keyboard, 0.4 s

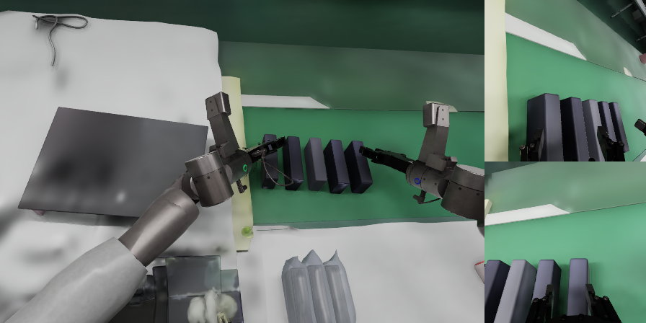R 406 608 421, -22 65 72, 97 23 9, 42. L 143 611 419, 56 50 66, 70 -71 -7, 70. Camera 682, 11 85 51, 99 -13 0

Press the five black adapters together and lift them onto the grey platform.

R> d8 r13 s2 k2 q7 j17 x1 L> d1
